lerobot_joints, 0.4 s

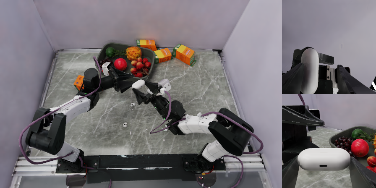R joints 48 86 29 76 9 4, 293 0 256, 73 61 33, 67 -74 -11, 68. L joints -20 87 45 36 45 -100, 327 42 261, 43 -90 -4, 22 6 97, 45. Camera -191 15 961, 53 -2 -85, -2 -100 1
{"right_j1.pos": 48.1, "right_j2.pos": 86.4, "right_j3.pos": 29.1, "right_j4.pos": 75.9, "right_j5.pos": 9.1, "right_j6.pos": 4.2, "right_grip.pos": 78, "left_j1.pos": -19.7, "left_j2.pos": 86.5, "left_j3.pos": 45.4, "left_j4.pos": 36.4, "left_j5.pos": 45.1, "left_j6.pos": -99.8, "left_grip.pos": 52}

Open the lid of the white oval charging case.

{"right_j1.pos": 48.3, "right_j2.pos": 86.2, "right_j3.pos": 29.7, "right_j4.pos": 77.2, "right_j5.pos": 9.2, "right_j6.pos": 3.9, "right_grip.pos": 31, "left_j1.pos": -20.7, "left_j2.pos": 86.7, "left_j3.pos": 46.4, "left_j4.pos": 33.6, "left_j5.pos": 47.0, "left_j6.pos": -97.5, "left_grip.pos": 44}
